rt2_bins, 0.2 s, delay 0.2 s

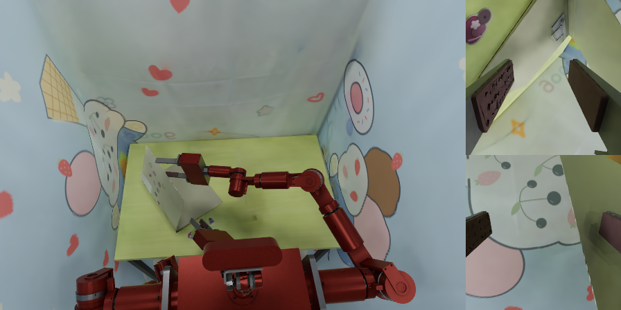R 481 257 282, 24 96 -14, -3 -14 -99, 94. L 333 154 62, 75 57 -35, -16 66 73, 46. Camera -98 20 1218, 55 -3 -84, -7 -100 -1

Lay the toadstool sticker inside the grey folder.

0 128 128 128 128 128 128 0 121 137 117 85 133 149 131
